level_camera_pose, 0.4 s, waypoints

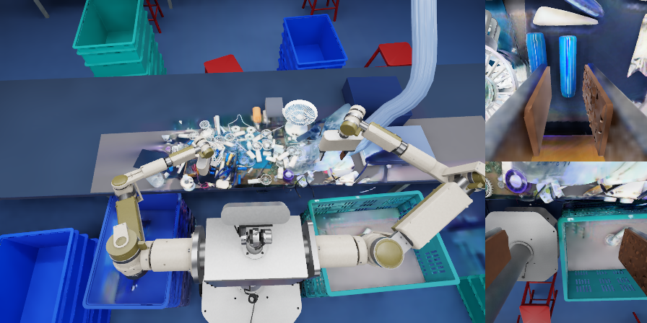R 376 1004 562, -1 100 -2, 100 1 3, 84. L -209 1302 648, 0 100 0, -17 0 -98, 23. Camera 1338, -1 88 47, 100 1 0
R594751391499600498600501503084 L448825412500600500483500402023

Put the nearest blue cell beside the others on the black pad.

L448819412500600500483500401026
